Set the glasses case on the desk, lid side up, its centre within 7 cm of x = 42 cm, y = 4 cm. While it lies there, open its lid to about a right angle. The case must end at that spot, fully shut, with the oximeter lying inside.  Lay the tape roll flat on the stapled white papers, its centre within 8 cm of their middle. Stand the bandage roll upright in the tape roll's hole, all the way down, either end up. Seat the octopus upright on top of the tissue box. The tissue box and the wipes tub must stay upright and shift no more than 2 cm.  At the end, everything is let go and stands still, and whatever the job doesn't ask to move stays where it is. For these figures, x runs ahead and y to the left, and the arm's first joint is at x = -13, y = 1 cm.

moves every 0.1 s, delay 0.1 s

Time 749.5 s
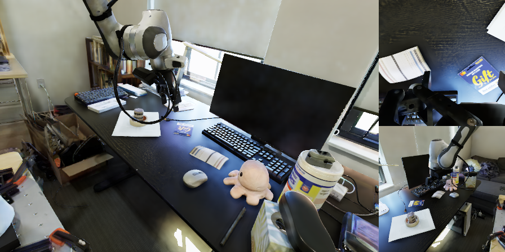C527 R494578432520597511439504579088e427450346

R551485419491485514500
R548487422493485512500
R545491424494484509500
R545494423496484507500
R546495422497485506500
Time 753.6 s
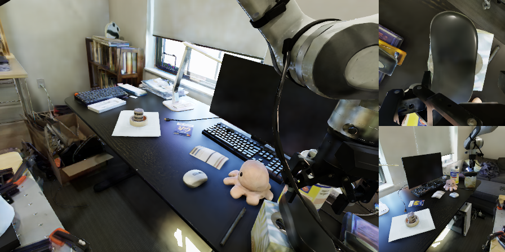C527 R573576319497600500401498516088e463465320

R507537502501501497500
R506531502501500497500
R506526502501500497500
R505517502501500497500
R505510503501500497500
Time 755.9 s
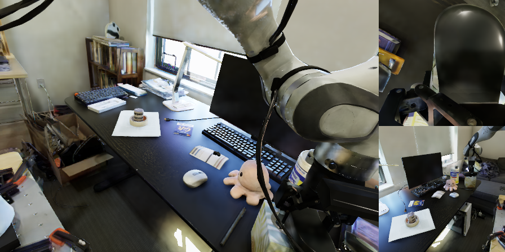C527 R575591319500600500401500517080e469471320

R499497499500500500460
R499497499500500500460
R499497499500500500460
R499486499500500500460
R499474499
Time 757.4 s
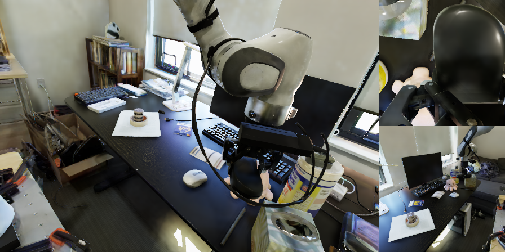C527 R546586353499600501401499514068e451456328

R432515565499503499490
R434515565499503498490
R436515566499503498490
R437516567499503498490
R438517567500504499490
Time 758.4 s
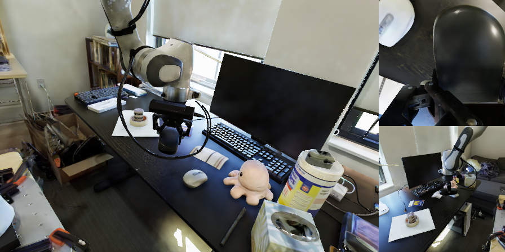C527 R493600406499600501401499513068e437454345

R470544547499503499490
R488554532499504499490
R504552518499504499490
R512548511499504499490
R515538509499504499490
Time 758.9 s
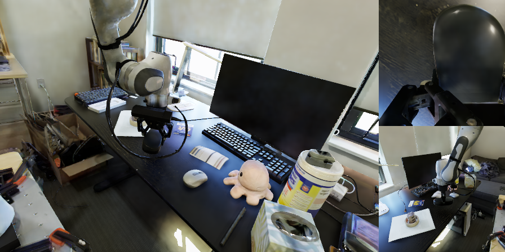C527 R479613418499600500401499512068e438460355

R514530509500504499490
R513520509500504498490
R512513508500503498490
R512508507499503498490
R512506507499503499490
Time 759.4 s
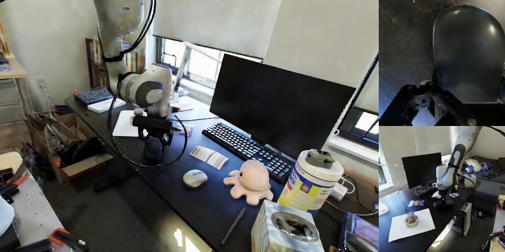C527 R480621419499600501401499513068e442466360

R511505507499504499490
R510506506499504499490
R508506504498503499490
R505506503
R502504502
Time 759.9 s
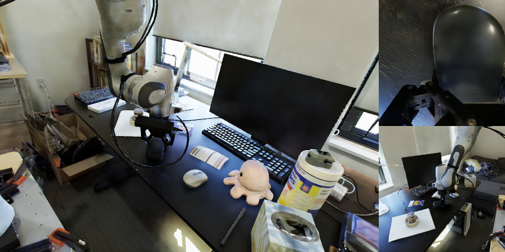C527 R483622420500600501401500516068e442467360

hold
R498499499
R498499498
R498499498
R499499498
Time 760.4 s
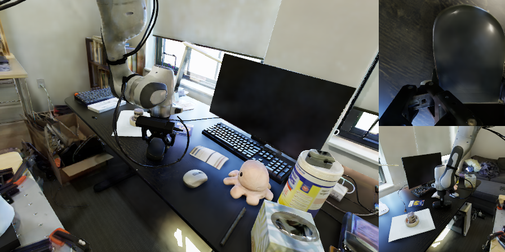C527 R483623421501600500401501516068e442468362

R499499498
R499499498
R499499498
R499499498
R499499498
R499498498500500500514
R499497498500500500512
R499497498500500500512
R499497499501500500506
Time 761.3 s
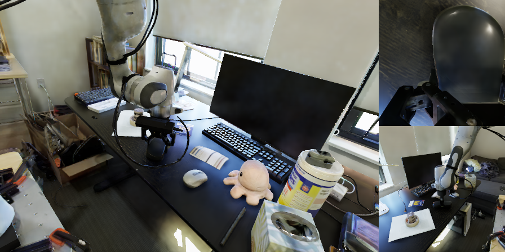C527 R483623421500600499401500516077e442468362

R500497500
R500497500
R500491500
R500486500
R500483500501501500500
R499482499
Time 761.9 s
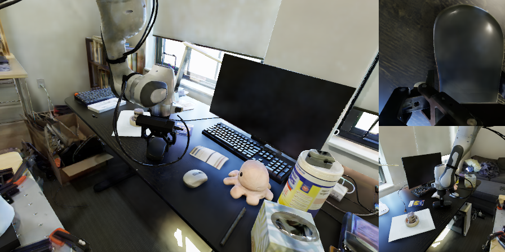C527 R483621421501600500401501516080e442468361

R498487498
R497492498
R497497498
R497499498
R498500499
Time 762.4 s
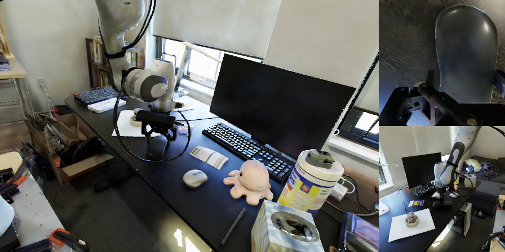C527 R484617421501600500401501516080e440465359

hold
hold
R499499501
R499499501
hold
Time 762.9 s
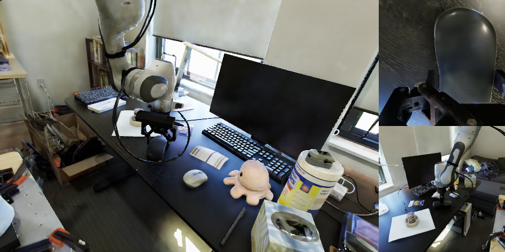C527 R483617421500600500401500517080e440465359

hold
hold
hold
hold
R500500500500500500460
R499499501500500500460
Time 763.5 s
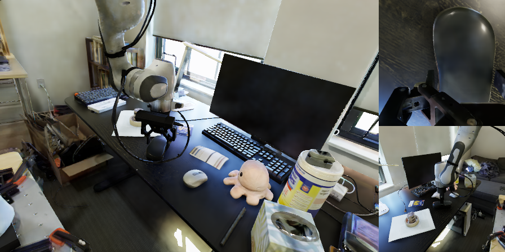C527 R483617421500600500402500517078e440465359

R499499501500500500460
R499499500500500500460
R499499500500500500460
R499499500500500500460
R499497501499500495490
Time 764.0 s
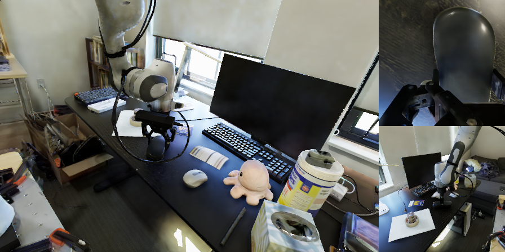C527 R483617421500600500402500518067e439465359

R499496501498500490490
R500494501497500483490
R500493502497499477490
R500492503497499474490
R499491503497499473490
R500491504498499473490
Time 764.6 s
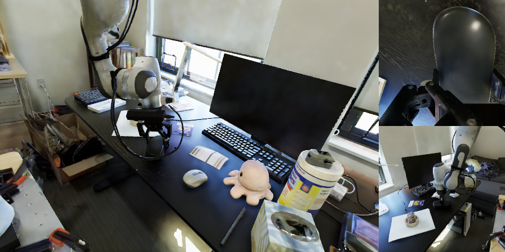C527 R482615420520598494404521517067e427464365

R501492505498499473490
R502494507498498472490
R504496508498497472490
R505496510498497471490
R506495512498496471490
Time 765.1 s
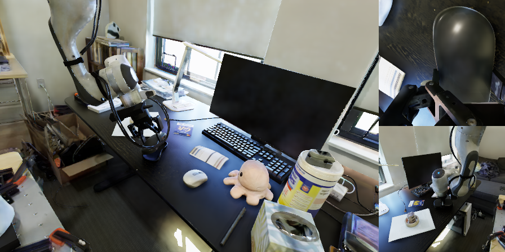C527 R478612419549587488415550516067e402466373

R509495512498496475490
R510493512498496478490
R513494512498497484490
R515494512499497489490
R516494512499497492490
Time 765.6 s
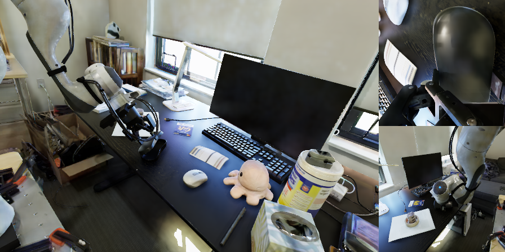C527 R476612419566574486428568514067e383476377

R516494512500497494490
R514494513500497494490
R511495514500497495490
R508496513500497495490
R505497510500498497490
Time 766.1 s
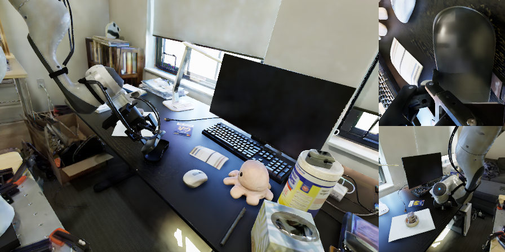C527 R479611420569571486430570513067e381478378

R502498506
R500499503
hold
R498499499
R498499498
